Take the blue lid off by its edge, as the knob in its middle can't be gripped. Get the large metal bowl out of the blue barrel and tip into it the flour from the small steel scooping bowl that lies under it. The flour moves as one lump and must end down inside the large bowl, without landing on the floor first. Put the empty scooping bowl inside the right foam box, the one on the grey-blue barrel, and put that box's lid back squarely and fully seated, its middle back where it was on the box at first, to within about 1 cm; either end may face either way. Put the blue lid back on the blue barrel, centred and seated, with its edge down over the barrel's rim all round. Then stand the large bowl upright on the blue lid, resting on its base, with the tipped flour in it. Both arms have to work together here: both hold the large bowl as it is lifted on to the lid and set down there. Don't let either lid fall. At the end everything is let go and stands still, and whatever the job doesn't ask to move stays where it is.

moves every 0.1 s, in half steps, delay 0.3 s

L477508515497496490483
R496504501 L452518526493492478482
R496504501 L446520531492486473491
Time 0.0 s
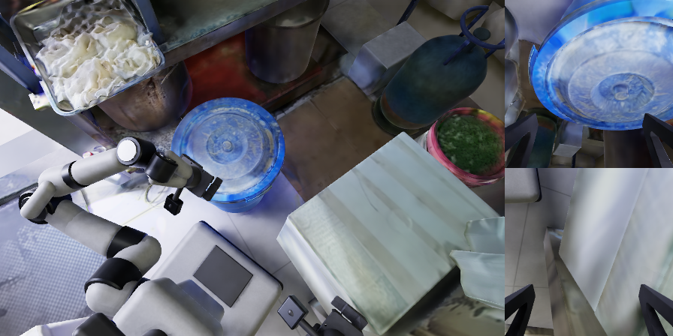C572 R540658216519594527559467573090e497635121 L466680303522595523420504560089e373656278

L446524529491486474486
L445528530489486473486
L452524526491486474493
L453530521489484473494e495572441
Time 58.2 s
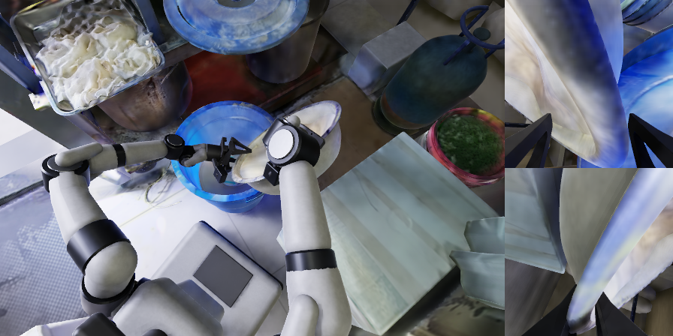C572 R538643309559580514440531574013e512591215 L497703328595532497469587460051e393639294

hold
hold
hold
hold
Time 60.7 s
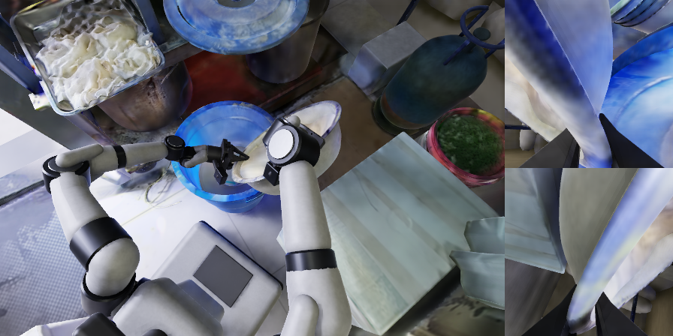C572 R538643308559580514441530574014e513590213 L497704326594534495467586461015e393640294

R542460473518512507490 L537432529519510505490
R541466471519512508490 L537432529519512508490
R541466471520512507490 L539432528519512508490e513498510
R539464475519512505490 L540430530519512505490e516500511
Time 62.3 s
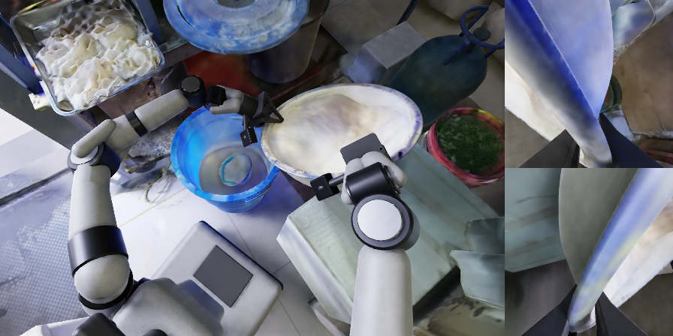C572 R563624290550581531463487592013e518587186 L522665341583554488446584508015e411635301

R514488436525510506490 L536426475525512506490
R511498436523510510490 L534432472523512507490
R513498437522510509490 L537434469524512505490e533482500
R511498436524512509490 L538428468525512503490e536482498
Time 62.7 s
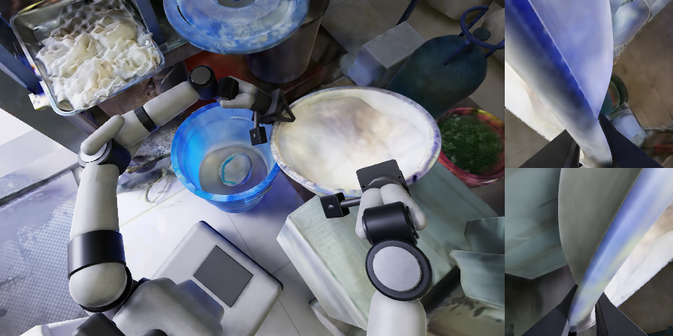C572 R568624277549579537473473593014e517588173 L530655337578561487442578524015e418632302

R509498440524510509490 L534430469524512505490
R509500443524510509490 L536430465525512506490
R509498446526510508490 L539426462524512505490
R508496448525510506490 L539426462524512505490
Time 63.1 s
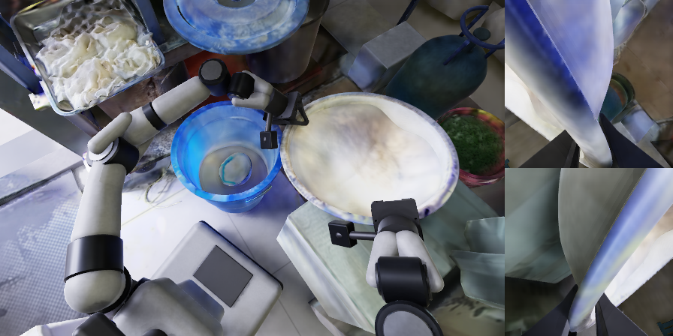C572 R571626263548577542484460590014e515593158 L537647329573567488441571538015e425629301

R507492447522510506490 L541430458522514503490
R503492445519510505490 L543436454520516503490
R500494454516508505490 L535448460516514501490e546486488
R493494455508510501490 L533472454506514498490e536506495
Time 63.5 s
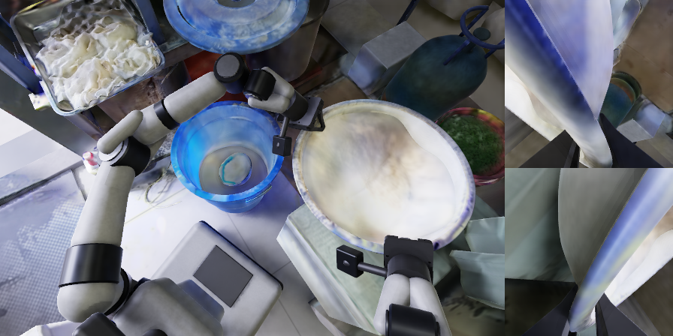C572 R573627250548574547495449586014e511599146 L545638321568572490441562552015e434624299

R488494451499512498490 L534494452499516496490
R489498453495514496490 L535512453495516496490
R493500465496510495490 L530512464496512495490
R493498488 L518498481499508496490
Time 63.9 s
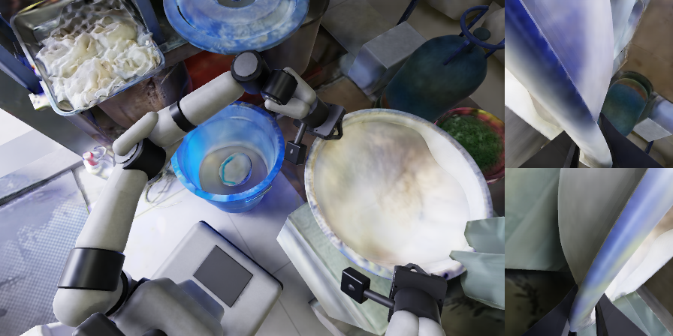C572 R573627238551574545504446584014e507606137 L552635312566574486446559560015e443624297

R499500498502500496490 L515496493499504496490
R501508504503500498490 L516502495500504497490
R502514503500500497490 L516506495502504496490
R504518505502500499490 L516510498
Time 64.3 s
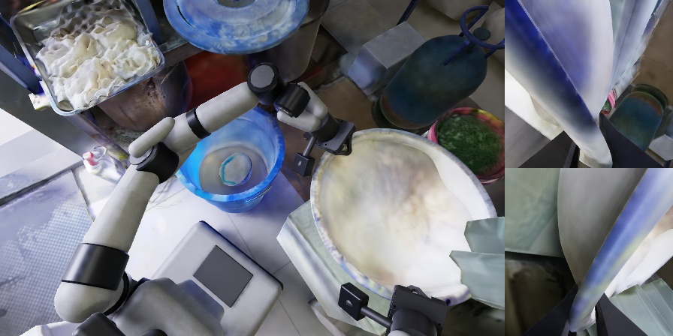C572 R573628232554574539509448585014e505610133 L557639306566573480451562561015e448627297

R502516506 L510508500
R500518507 L509510498500502500490
R499518506500500500490 L509512498
R501520504 L509516498500504500490
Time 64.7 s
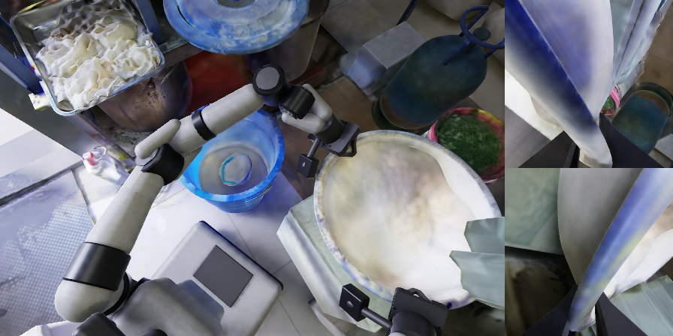C572 R574629231556573539510447584013e504612132 L559639306567572480453562563015e450628296

R500518507 L506514498
R502520506 L506516498
R502524506497498502490e512504499 L506516498
R502526503e512504499 L510520497
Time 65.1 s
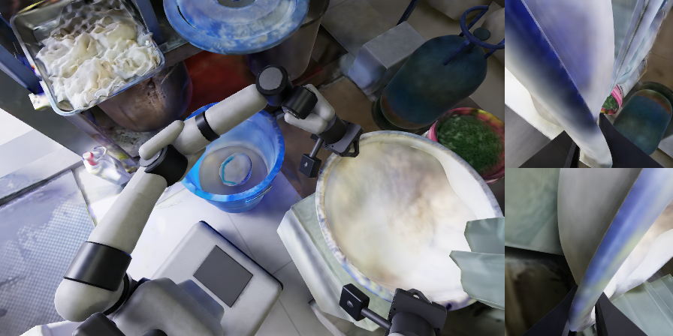C572 R575630230557572539511446584014e505613131 L561639306567571479454562564015e452628296

R501530504497500502490 L506520498
R499526506 L504518499
R496526508 L500518500e510514500
R498524507 L500518500
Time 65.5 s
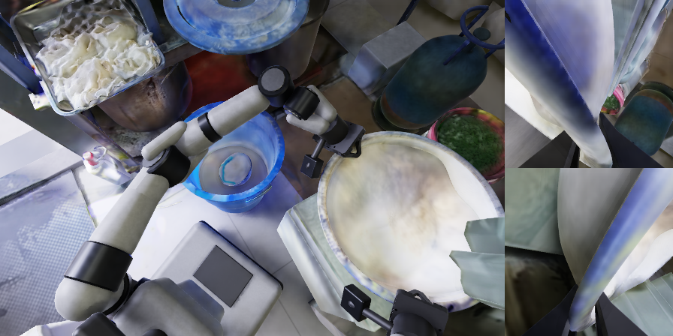C572 R575630230558572539511446583014e505613131 L562640305568570479455562564015e453629295

R496526508495496504490 L501518502
R498526507495498504490 L500518500
R498526507495498504490 L502516499
R498524507 L500518500
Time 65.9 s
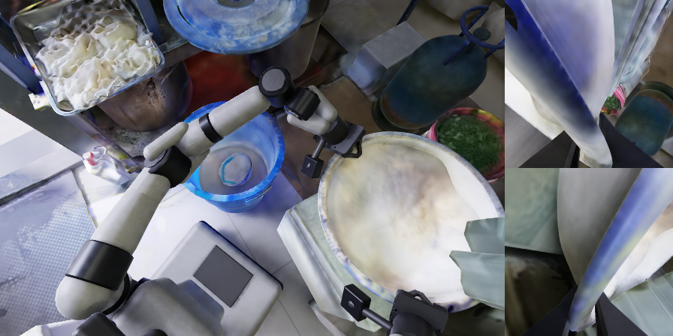C572 R575630230558571539511446583014e505613131 L562640305568570479455563564015e453629296

R498522507 L500516500
R499522508497494502490 L494516499
R499520508497492502490 L492516499498498504490
R500520510495490504490 L483516498498494504490
R499520511496490505490 L480516497498494504490
R494520512496492505490 L484516499
R493520510496492505490 L484516499498498504490
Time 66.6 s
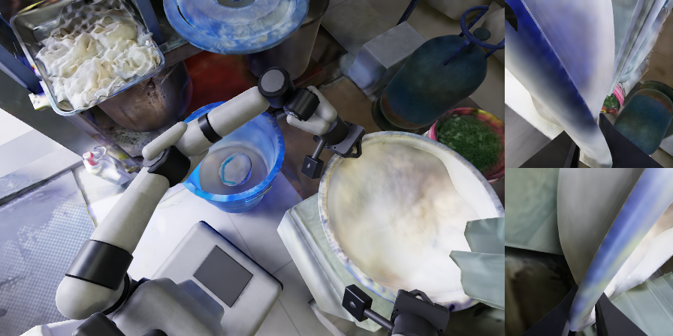C572 R577630230558571540509446583014e506613131 L561640305568571481453562563015e452630296

R493520510496490505490 L483514498498496504490
R493520510495490506490 L480514497498494504490
R490520510495492506490 L486514498
R490518510495492506490 L486514498
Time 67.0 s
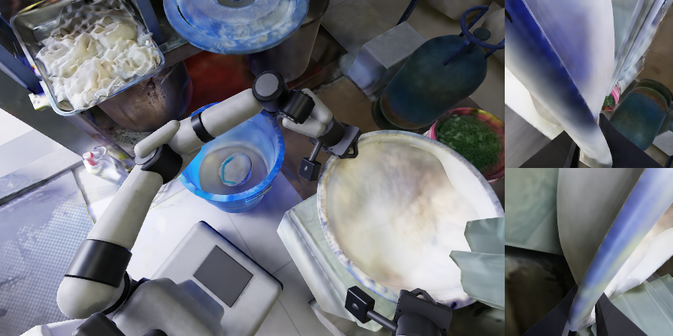C572 R577630230556571542506445584014e506613131 L559640305569571483451562561015e447630298

R492518509496492505490 L484514499497498502490
R492518509496494505490 L486514498
R490518507496496505490 L492514499
R492520506496496505490 L496514498
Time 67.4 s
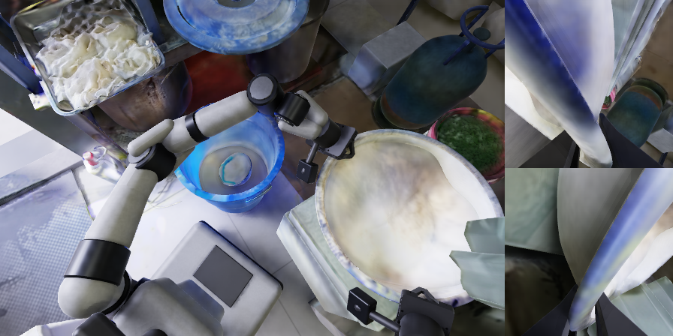C572 R578630231555571544503446584013e506612132 L557640305569571485449562559015e444630299

R492520506496496505490 L495512496
R490520507496496505490 L495512496
R492516506496498505490 L495512496
R492514503496498505490 L495512496
R492514503 L495512496
R492512503 L496512495
R494510502 L496512495
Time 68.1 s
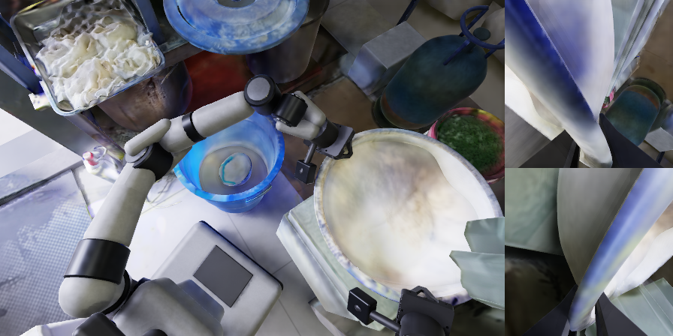C572 R578630232554571544503446584013e506612132 L557640306569571485449562559015e443630299

R496506501 L496512495
R498504501 L496512495
R498504501500500500517 L496510495500502503516
R498502501500500500517 L498510497500502503516
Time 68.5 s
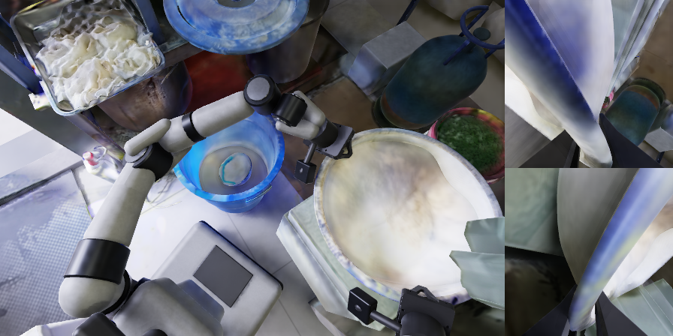C572 R578630232554572544503446584013e507612132 L557640306569571485449562559015e442630299

R495498496497498500536 L492502499500500503535
R497488492498500497523 L486490505501500502522
R488470484499500496512 L469464512500498500512
R479454476 L453444514
R472442473 L442432519
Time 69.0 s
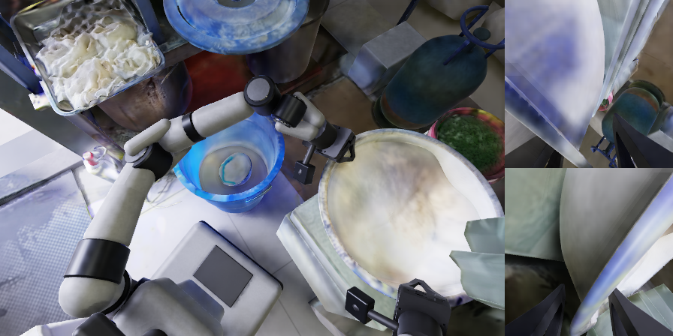C572 R576632232552574544503447585048e506612132 L555641305568572484448562559048e441630299

R471444475 L442428519
R480462480 L447476520503500498494
R490472487 L451524522503500498494e454526512
R496484491 L462544519e460538513
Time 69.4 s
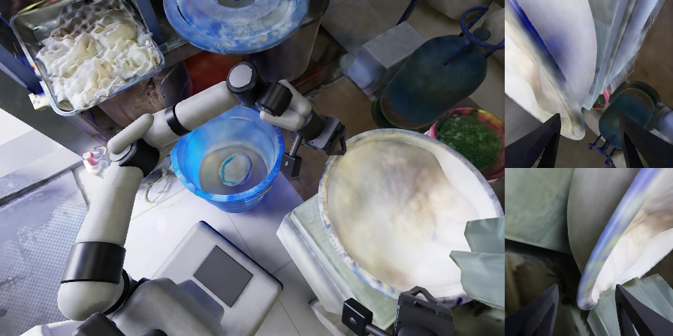C572 R571624227551574544504447585049e504615130 L545632308567572483447562558050e434627300

R498488494 L468564527500496503492
R500488497 L471562525500498500492
R500490497 L470562520
R500490497 L481542517
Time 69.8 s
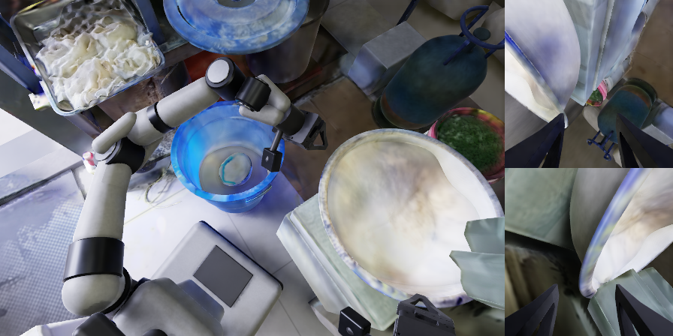C572 R570622226552574544503447585049e503616129 L537637311568572484448562559040e426630302

R502492499 L479542516501498502493
L477548515503498500493
L470560520e470548503
L479548519e480542503
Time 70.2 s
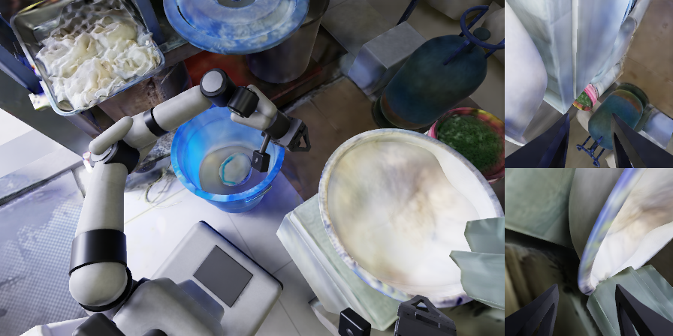C572 R569621226552573544503447585049e503616128 L532649314567572484447562558032e420637303

L482550516
L479552516502498503500
L476562518502496506500
L482546519
